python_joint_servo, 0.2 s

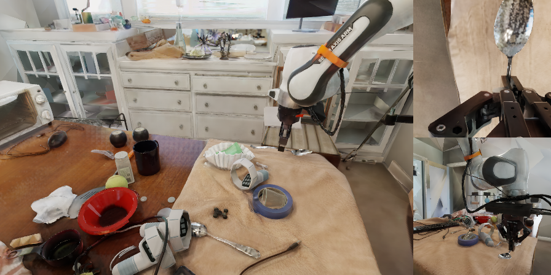R joints -21 21 0 -128 2 151 -33, 516 -194 53, 3 1 -100, -18 98 0, 7. Camera 384 532 507, 45 -73 -51, -85 -52 -1
arm.servo_j([-0.359, 0.368, -0.008, -2.238, 0.033, 2.637, -0.575])
arm.gripper.move(0.007)

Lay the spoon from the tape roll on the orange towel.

arm.servo_j([-0.374, 0.422, 0.002, -2.204, 0.043, 2.659, -0.611])
arm.gripper.move(0.000)
